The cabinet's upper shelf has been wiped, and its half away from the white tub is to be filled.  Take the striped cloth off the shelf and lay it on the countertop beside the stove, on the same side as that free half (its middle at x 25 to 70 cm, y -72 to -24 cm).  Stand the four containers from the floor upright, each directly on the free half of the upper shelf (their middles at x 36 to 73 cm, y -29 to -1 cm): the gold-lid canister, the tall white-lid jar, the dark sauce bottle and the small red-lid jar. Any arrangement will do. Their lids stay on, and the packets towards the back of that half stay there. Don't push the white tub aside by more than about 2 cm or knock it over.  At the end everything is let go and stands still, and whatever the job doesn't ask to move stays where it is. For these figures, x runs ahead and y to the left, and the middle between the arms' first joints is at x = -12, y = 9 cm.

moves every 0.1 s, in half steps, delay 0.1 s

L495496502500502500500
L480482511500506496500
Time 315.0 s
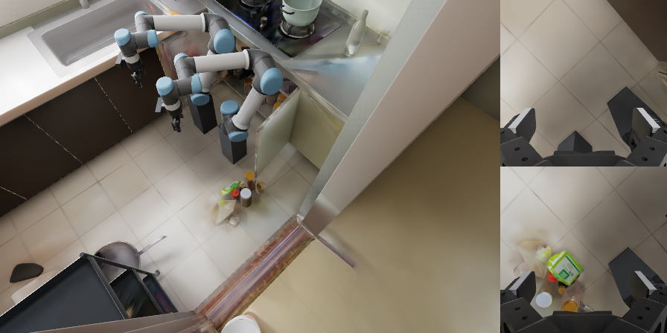C564 R411803457501600499501501600085 L347798529497600499502501600085

L460464526501514492500
L439446543502522486500
L423432560501528483500
L410420578500534480500
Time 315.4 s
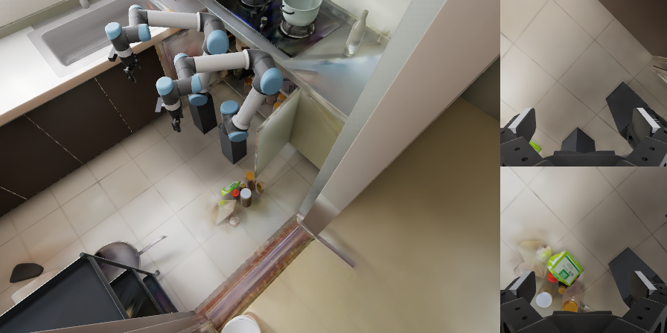C564 R411803457501600499501501600085 L337789536505600500514499599085

L405414595499538478500
L405414611498542475500
L409416626494544473500
L418420639492546474500
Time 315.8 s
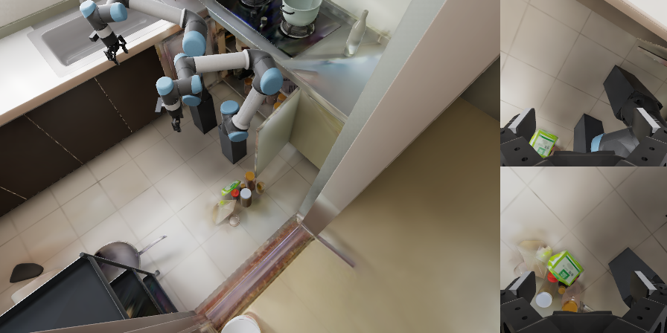C564 R411803457501600499501501600085 L320773555519598496538497592085

L430426646491546476500
L445434648491544476500
L460444644488540477500
L473454635487538479500
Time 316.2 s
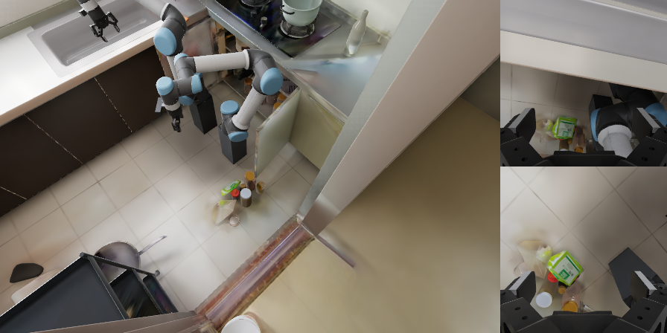C564 R411803457501600499501501600085 L309760582530594483562494578085

L484466620488534484500
L493474600490528487500
L499482576493520490500
L501490547494512493500
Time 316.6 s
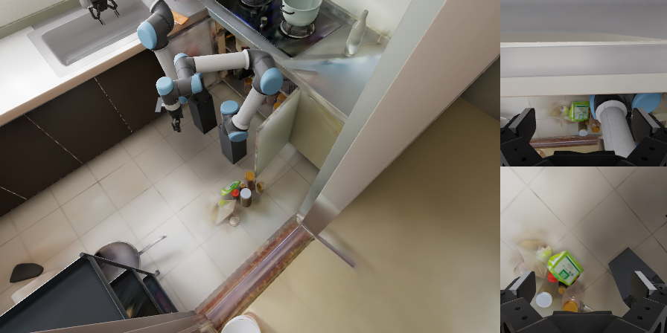C564 R411803457501600499501501600085 L307754602534590471575493566085

L502498521497506497500
L500502504
hold
hold
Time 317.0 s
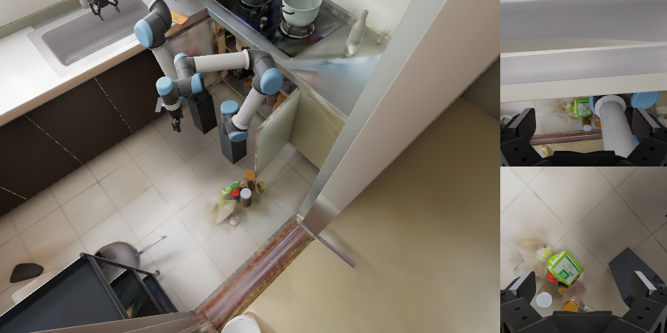C564 R411803457501600499501501600085 L307754604534589470576493564085

hold
R505502498501496498500
R521504492505484498500
R546508485509466495500
R570510481514448493500
R591514482519430491500
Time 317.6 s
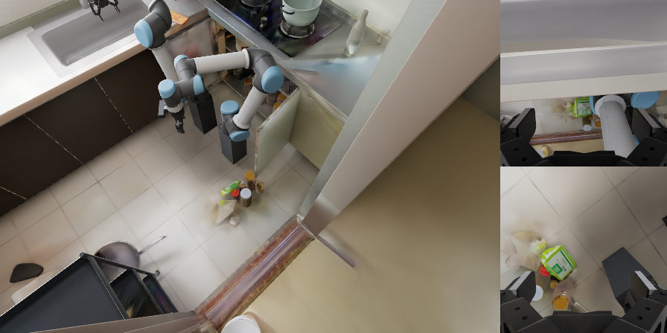C564 R418804455503600504483497598085 L307754604534589469576493564085

R608516485524416491500
R618516491527406488500
R622512502530398487500
R623510513533392486500
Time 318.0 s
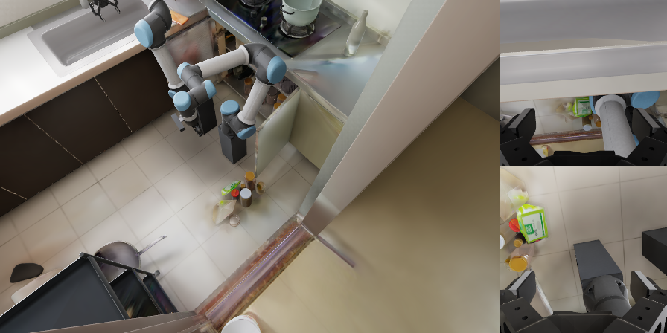C564 R438806452502597522432485571085 L307754604534589469576493564085

R618506524535386485500
R608502533537386486500
R597498539539388487500
R584496542538394488500
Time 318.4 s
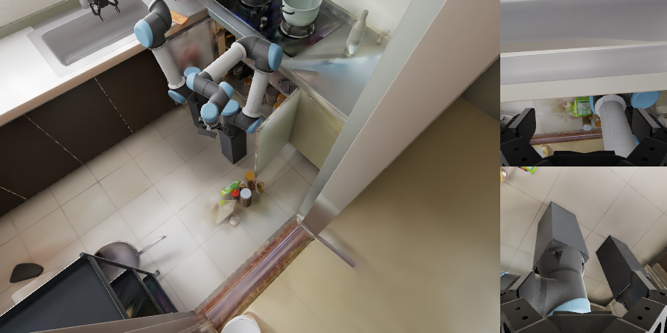C564 R459806457487590540401484504085 L307754604534589469576493564085

R571494543539400491500
R557492539536408492500
R544492535533420495500
R533492528528436495500
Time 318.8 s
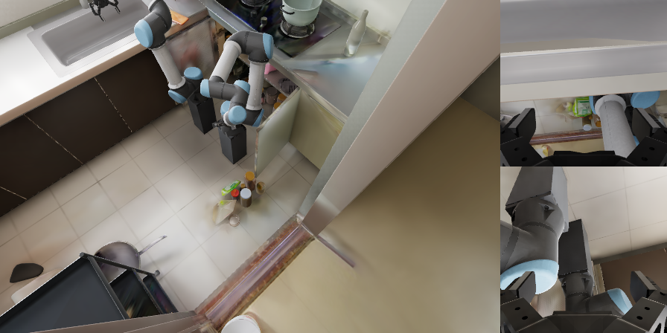C564 R470804464464582546417495445085 L307754604534589469576493564085

R523494521521452498500
R513496515513470499500
R506500507506486501500
R500502504
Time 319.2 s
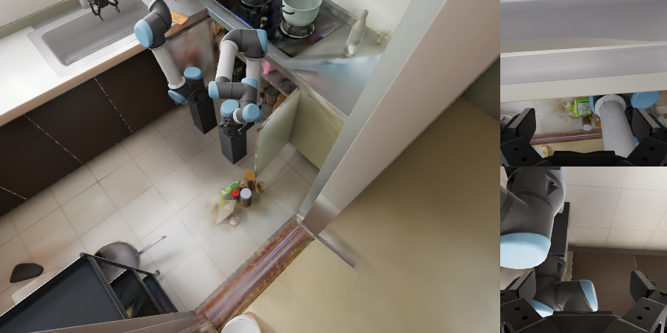C564 R473803467455578544432501427085 L307754604534589469576493564085

hold
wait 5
R511504505500496496500
R537514516497482488500
R574530535495464476500
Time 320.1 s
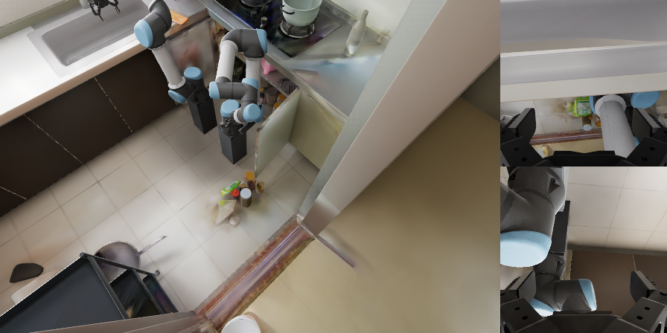C564 R475804468455579543434503425085 L307754604534589469576493564085

R605544558494444464500
R624556580494428454500
R630562597493416447500
R625564613494408445500
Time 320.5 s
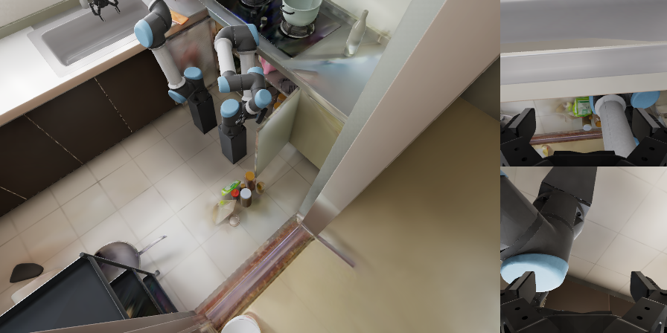C564 R496814482464591522473513405085 L307754604534589469576493564085

R613560620496406446500
R593554620498408451500
R571544611499418458500
R550532590499436467500
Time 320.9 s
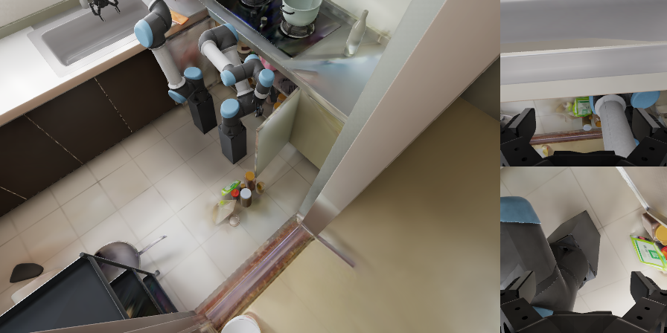C564 R514824503487599506534510406085 L307754604534589469576493564085

R530520560501460478500
R513508525500482489500
R504502506
hold
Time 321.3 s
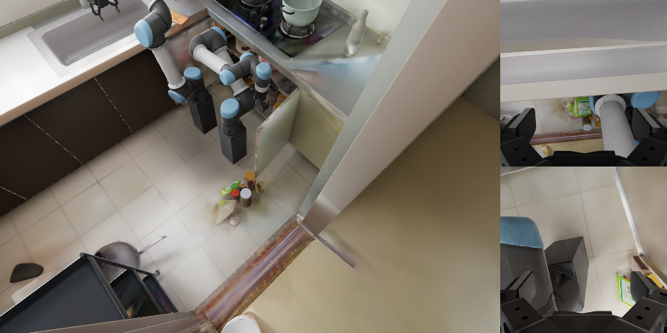C564 R517826511496600505551507414085 L307754604534589469576493564085

hold
hold
R513508506502494496500
R538534523509474491500
R570570553518448480500
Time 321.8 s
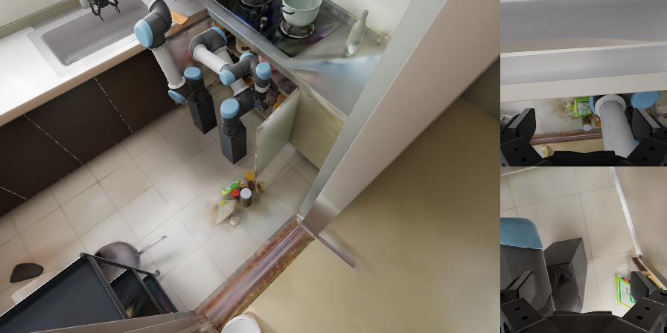C564 R520828512498600506555507417085 L307754604534589469576493564085

R591602591528424471500
R589618630533410465500
R569620660537404462500
R537610677535406461500
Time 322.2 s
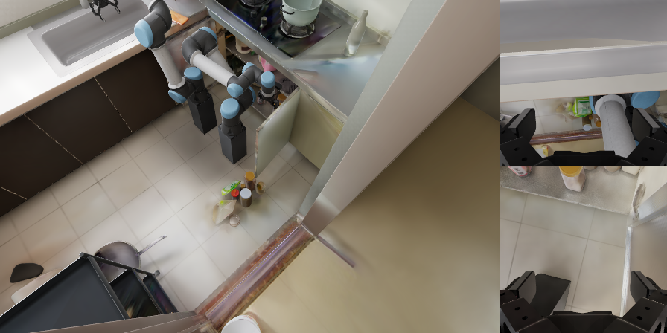C564 R535848533509596528591503458085 L307754604534589469576493564085

R507592670533416465500
R485568642528434471500
R481542592519458482500
R488518543508482493500
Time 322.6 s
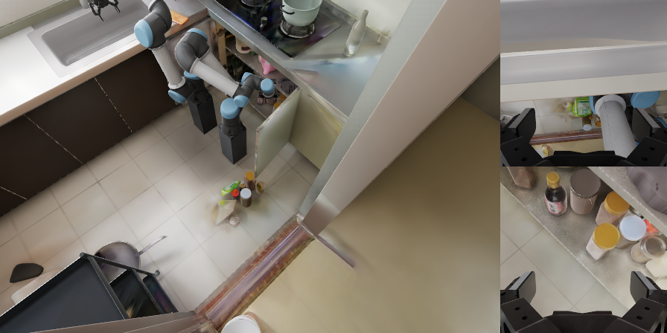C564 R535862559510586550599488501085 L307754604534589469576493564085

R496504509
hold
hold
hold
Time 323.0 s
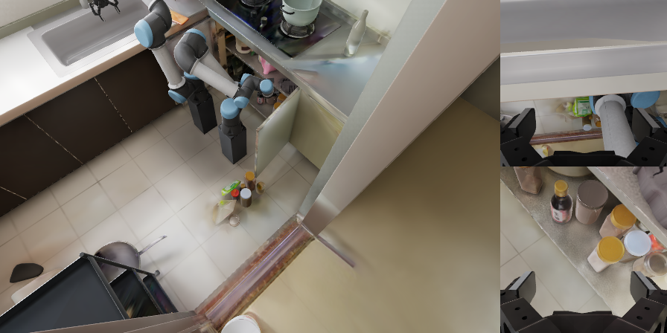C564 R534863561509586550599488502085 L307754604534589469576493564085

hold
R505500502502496496500
R518502508506490492500
R538504519510480483500
R553508528516472474500
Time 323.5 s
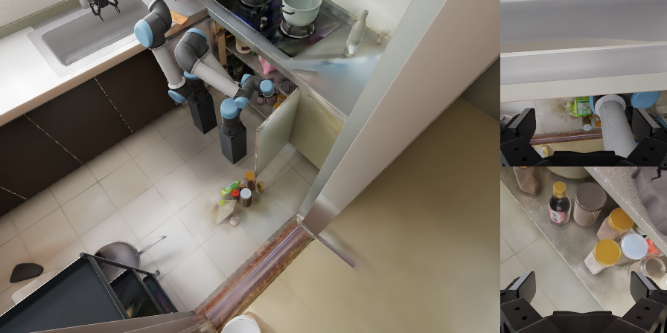C564 R537863562511584553598483508085 L307754604534589469576493564085

R562510537519466467500
R568514544524462460500
R568518548525458454500
R562522552525456450500
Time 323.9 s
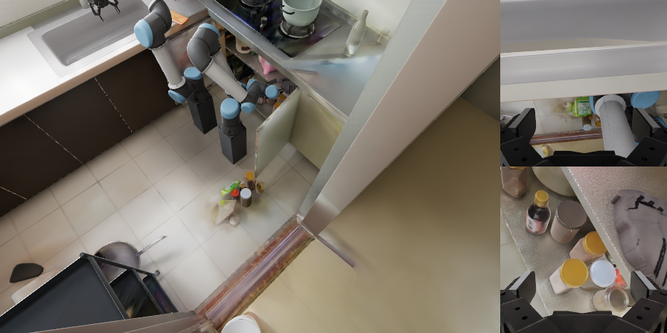C564 R550865569516572567587457525085 L307754604534589469576493564085

R553522552524460447500
R545520551524464447500
R533518548523468449500
R522516543519472452500
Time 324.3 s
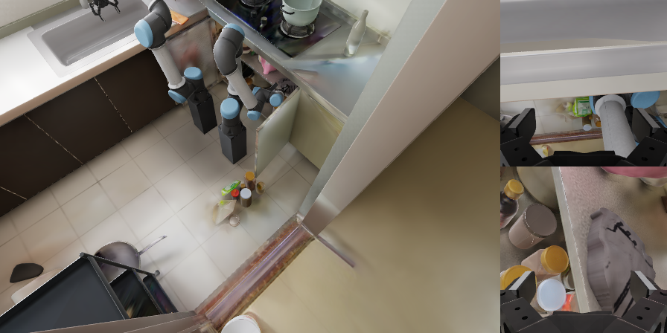C564 R559869578520555581559428535085 L307754604534589469576493564085

R513514534516478459500
R508510526512484468500
R503506517508490482500
R500502509504496491500
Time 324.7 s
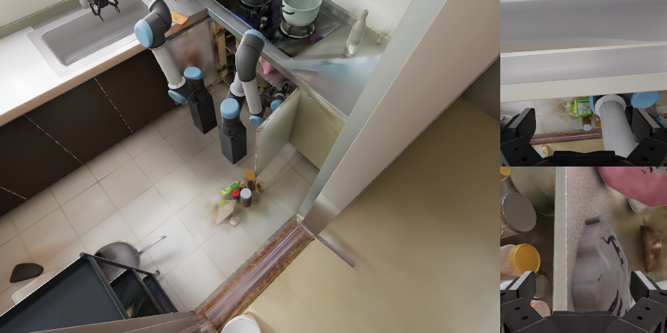C564 R561871583521544588538414534085 L307754604534589469576493564085

hold
hold
hold
hold
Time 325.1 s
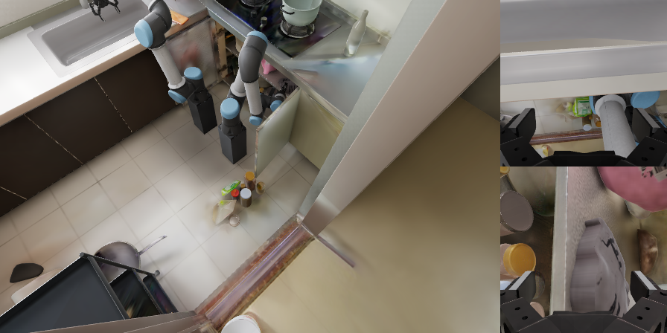C564 R561871584521543588537413533085 L307754604534589469576493564085

R502506510
R504512521
R503516528
R505516528
R505516528
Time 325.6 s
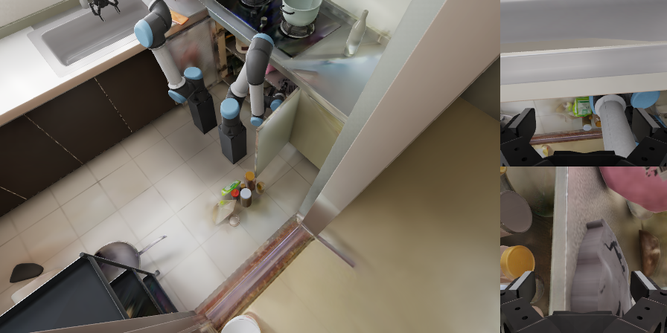C564 R561874588521543588537413533085 L307754604534589469576493564085

R505518528
R503512519
R504518511
R505524504
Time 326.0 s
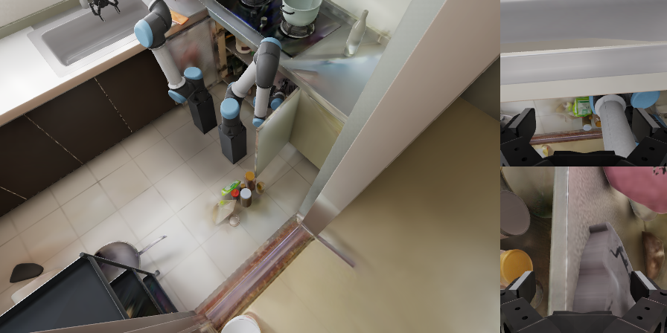C564 R562876592521543588537413533085 L307754604534589469576493564085

R504526502
R493514492
R483504484
R478502477
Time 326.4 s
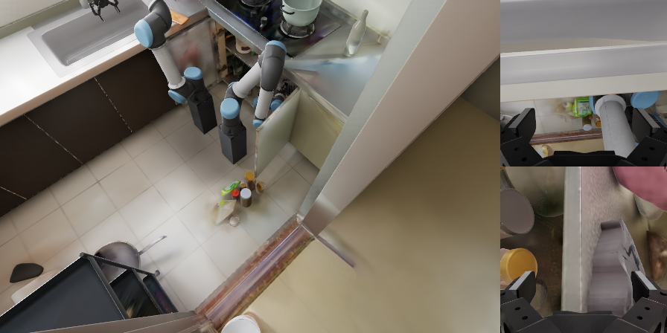C564 R561879591521543588537413533085 L307754604534589469576493564085

R478500477
R478500477
R477500479
R488490484499500502483
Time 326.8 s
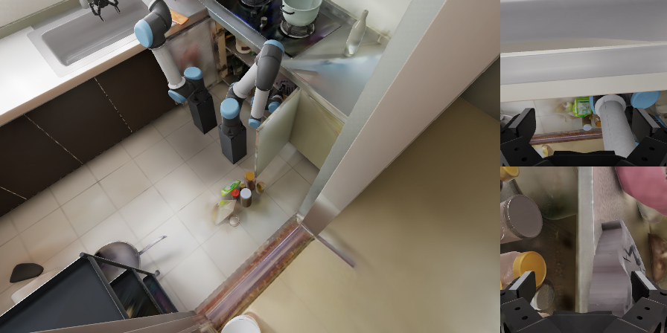C564 R556879587521543588537413533085 L307754604534589469576493564085

R499480488499500502483
R505474494500500500469
R504476495500500500483
R501476494498500499471
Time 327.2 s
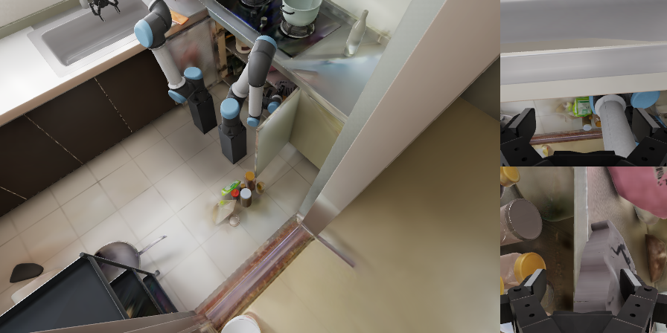C564 R556875586521542588537413533053 L307754604534589469576493564085

R498476490498500499485
R494478489498500499475
R494478489500500500488
R495476491500500500463
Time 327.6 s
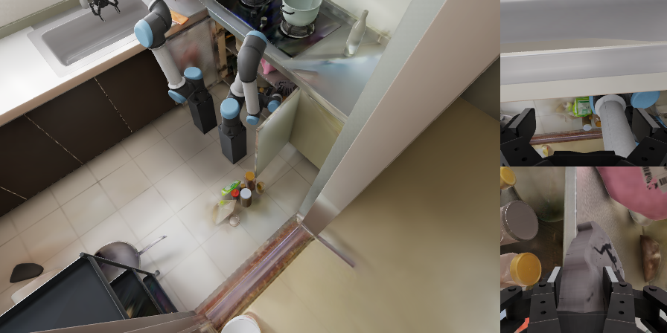C564 R555871584520543588537414534026 L307754604534589469576493564085

R496474494500500500473
R497484497500500500475
R499492497500500500486
R500488496500500500486
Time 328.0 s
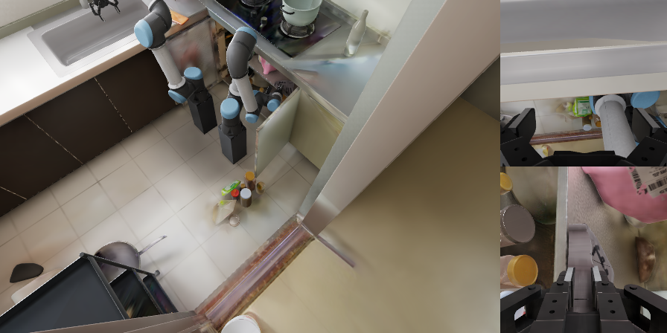C564 R555868583520543588537414534014 L307754604534589469576493564085

R498476495500500500486
R498472495
R500484496
R503494499
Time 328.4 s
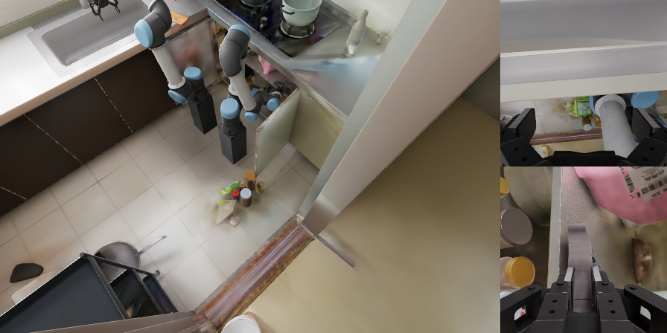C564 R554864583520543588538414533014 L307754604534589469576493564085

hold
hold
hold
hold
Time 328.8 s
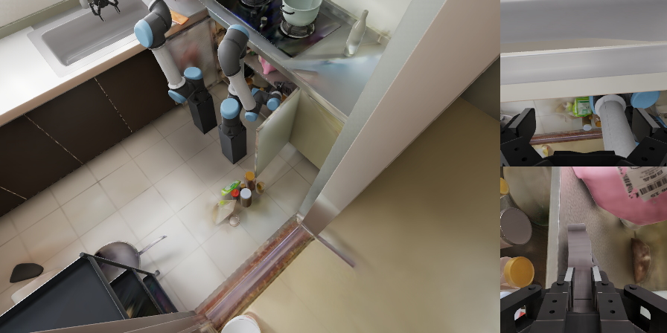C564 R554864583520543588537414533014 L307754604534589469576493564085

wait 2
R500500496496500500490
R498504486488500503490
R496504470475500506490
R492504455464500512490
R483496440456500515490
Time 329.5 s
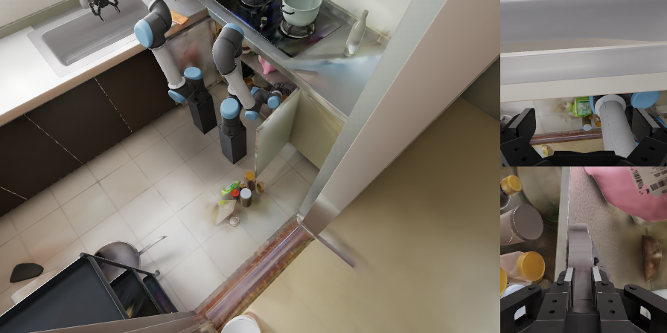C564 R553865578518555582541420545014 L307754604534589469576493564085

R473488429451502517490
R461476421447504516490
R452468417448506514490
R442464419450506513490
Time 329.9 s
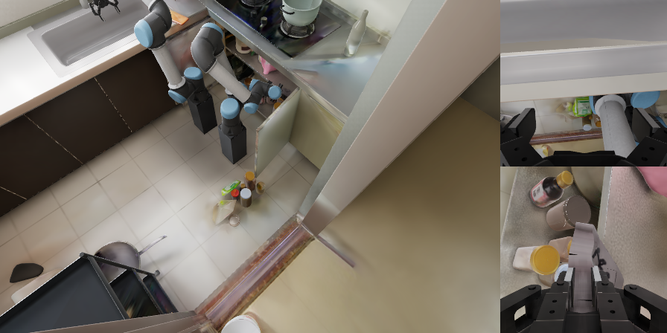C564 R547862564512580559549444566014 L307754604534589469576493564085

R442464428458506512490
R451468443465506509490
R468478464478504505490
R485490485490502502490
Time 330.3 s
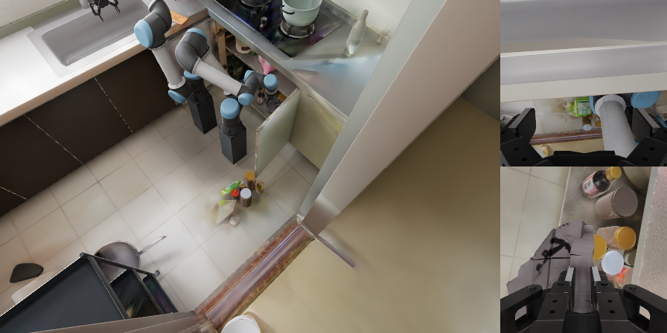C564 R538856553509592538554463575013 L307754604534589469576493564085

R495498498
hold
hold
hold
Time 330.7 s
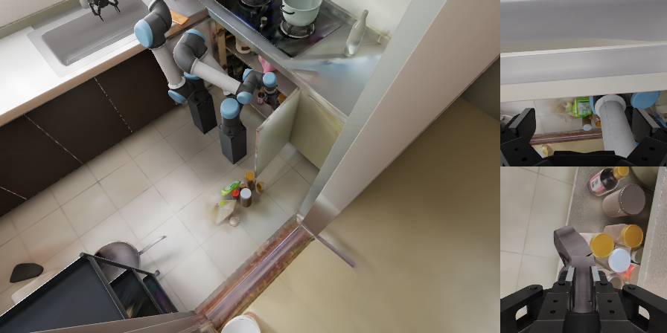C564 R537855553509592537555464576012 L307754604534589469576493564085

hold
hold
hold
R501490492497502501490
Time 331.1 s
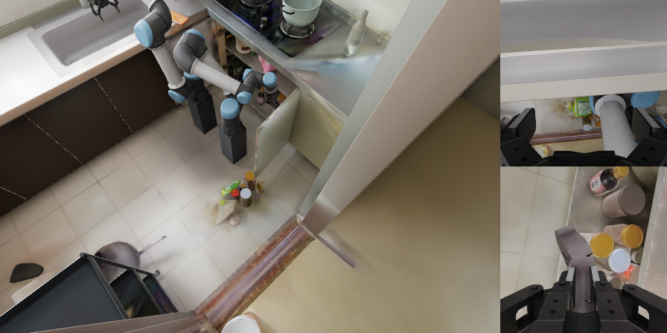C564 R537855553509592537555464576012 L307754604534589469576493564085

R502462470489510506490
R499420443475518513490
R492378420464528517490
R478350407457532518490
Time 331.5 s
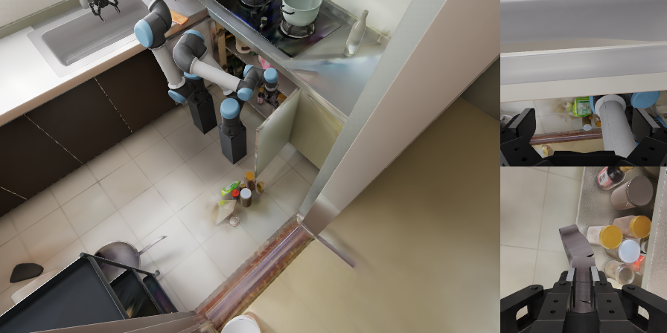C564 R537843544505597525564478574011 L307754604534589469576493564085

R464336405454536515490
R452340415456532511490
R453362433464528506490
R464408458477518503490
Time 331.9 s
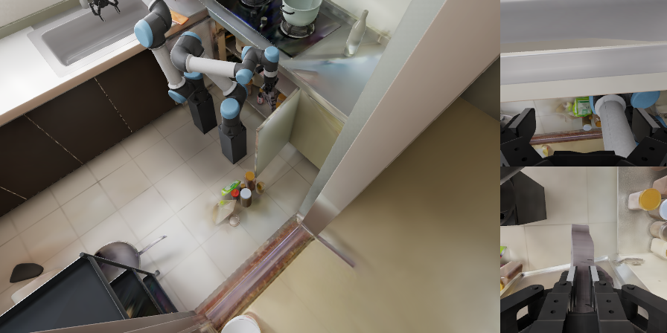C564 R529815529499600497579502561011 L307754604534589469576493564085

R484456482488508501490
R495488496
hold
hold
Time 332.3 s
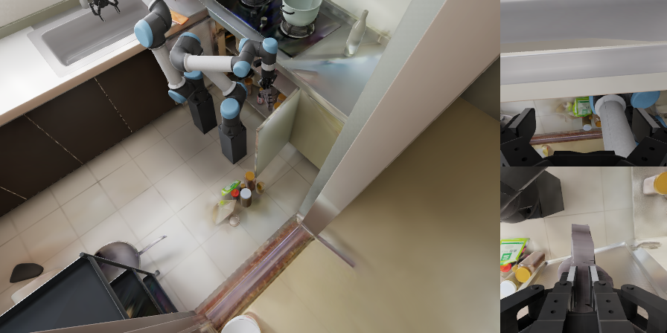C564 R527810526498600492581506558010 L307754604534589469576493564085

hold
hold
hold
hold
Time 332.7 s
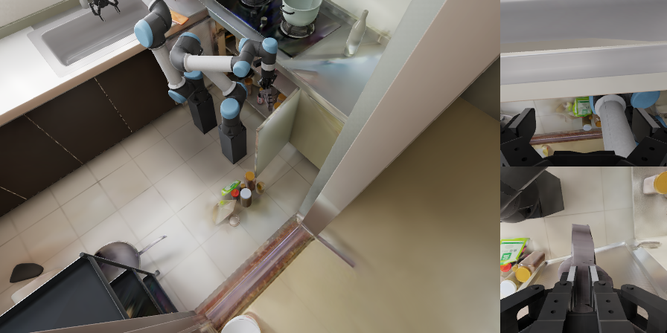C564 R527810526498600492581506558010 L307754604534589469576493564085

R520470494497504488490
R564390485492516459490
R605286475485528425490
R611208477486534404490
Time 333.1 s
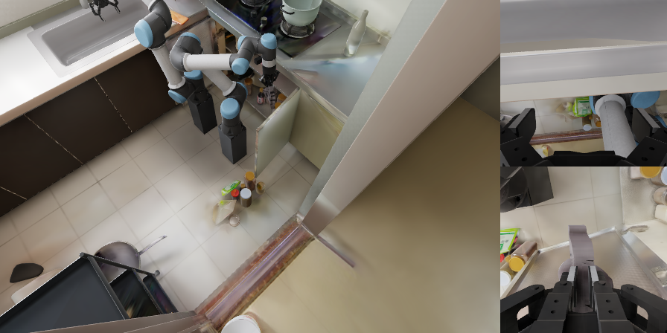C564 R537792524519597487585490551010 L307754604534589469576493564085

R565298487492522435490
R537318495497516444490
R521366498498512460490
R516388498498510466490
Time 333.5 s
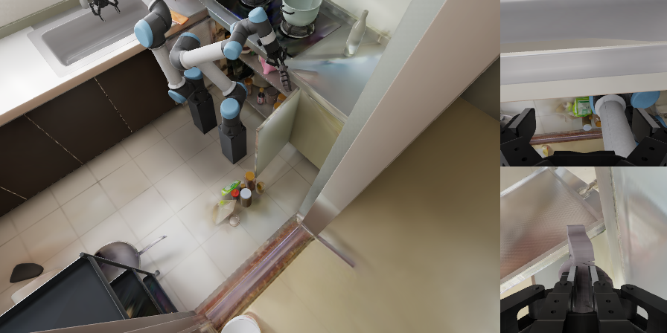C564 R547753522555580478580456541010 L307754604534589469576493564085

R502472501500502491490
hold
hold
hold
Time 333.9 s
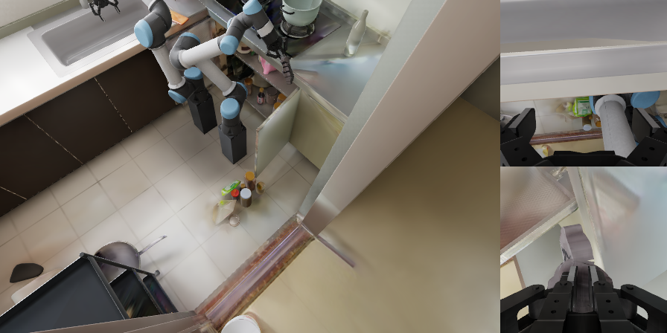C564 R547750522558578477579453541010 L307754604534589469576493564085

hold
hold
hold
hold
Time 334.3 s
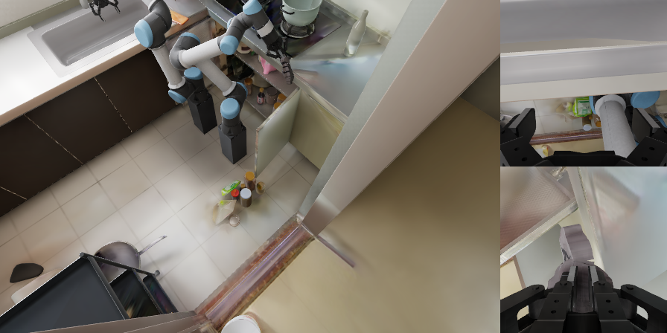C564 R547750522558578477579453541010 L307754604534589469576493564085

R514498502503500499490
R550496507510502491490
R600490516523502484490
R646488526537502477490
R681490535546500475490
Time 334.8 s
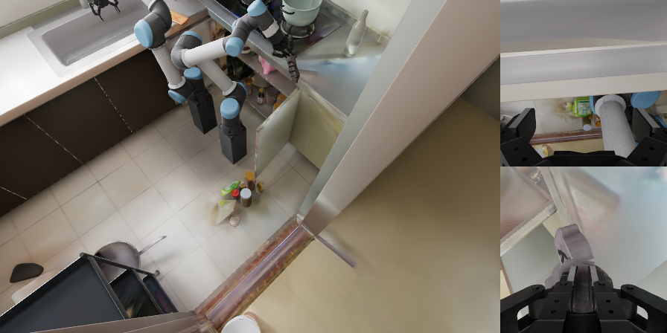C564 R562748525565575486574442533010 L307754604534589469576493564085

R699494541552500473490
R705500546555498474490
R696506551556496477490
R679512549556494481490
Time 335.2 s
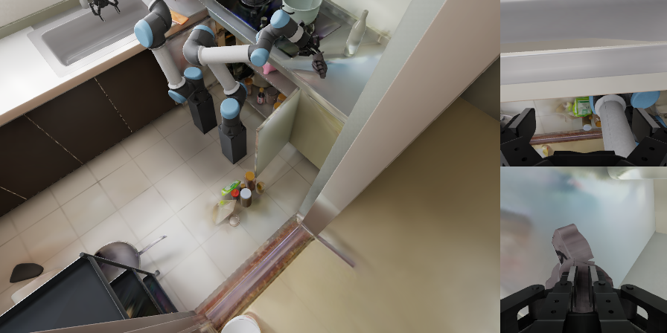C564 R599748533576564511563423510010 L307754604534589469576493564085

R653518549550492485490
R624520542544492489490
R590520534534492493490
R555512520521494496490
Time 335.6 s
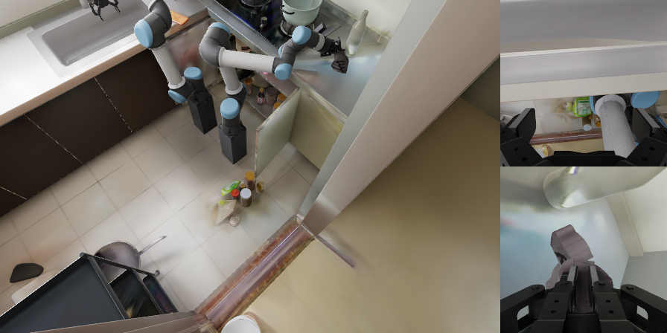C564 R623752540580551531557418490010 L307754604534589469576493564085

R525506509510498498490
R508500501
R502498501
hold
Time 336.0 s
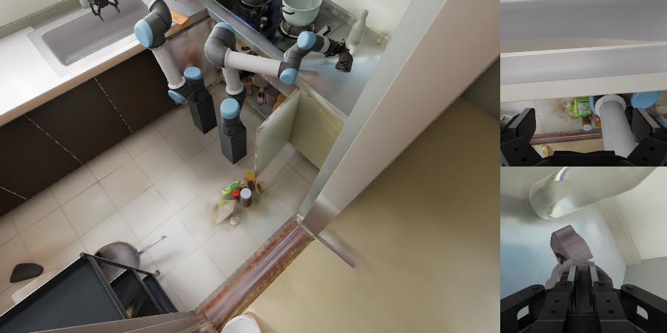C564 R626753542580549534556418487010 L307754604534589469576493564085

hold
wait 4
R491512500500500504490
R469540506503500517490
R440576512507500534490
